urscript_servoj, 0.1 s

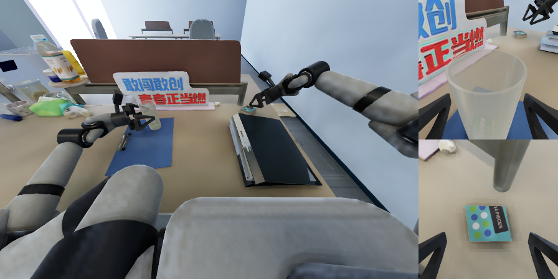R joints -54 51 -37 -94 54 48 -24, 637 -187 78, 53 45 -71, 65 -76 0, 89. L joints 20 65 38 -112 61 12 -64, 513 332 83, 57 -81 -14, -81 -58 0, 83. Torso joints 409. Base. Camera 64 62 383, 69 0 -72, 0 -100 0
servoj([-0.9426, 0.8914, -0.6533, -1.6425, 0.9355, 0.8335, -0.4257]) # right
rq_move(3) # right
servoj([0.3473, 1.1331, 0.6714, -1.9520, 1.0663, 0.2043, -1.1210]) # left
rq_move(20) # left
set_torso([0.409])
set_base([0.000, 0.000, 0.0000])

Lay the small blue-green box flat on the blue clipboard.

rq_move(0) # right
servoj([0.3600, 1.1331, 0.6897, -1.9487, 1.0662, 0.2044, -1.1422]) # left
rq_move(17) # left
set_base([0.000, 0.000, -0.0002])
